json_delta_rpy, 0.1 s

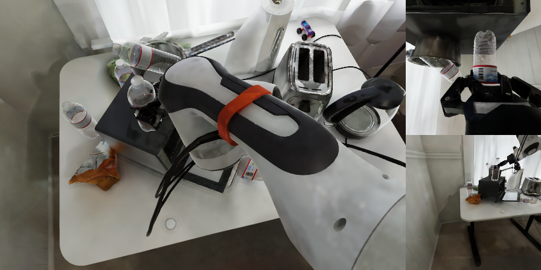R 685 326 319, 55 67 -50, -78 63 -1, 61. Camera 322 268 856, 40 -10 -91, -26 -97 0

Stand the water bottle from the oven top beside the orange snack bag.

{"arm": {"position": {"x": -2.9, "y": 2.3, "z": 11.5}, "rotation": {"roll": -0.1, "pitch": 0.1, "yaw": 0.6}, "grip": 0.23}}
